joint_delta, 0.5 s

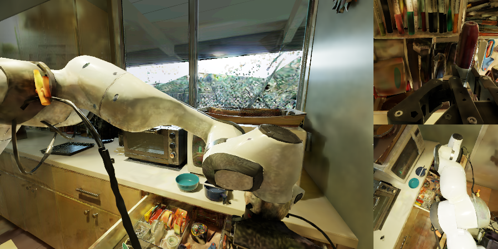R joints -44 36 -18 -85 30 122 -83, 419 -593 39, 23 7 -97, -14 99 3, 18. Camera 33 -602 431, 86 49 -17, 49 -87 0

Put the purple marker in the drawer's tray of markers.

R429569503543539521420482
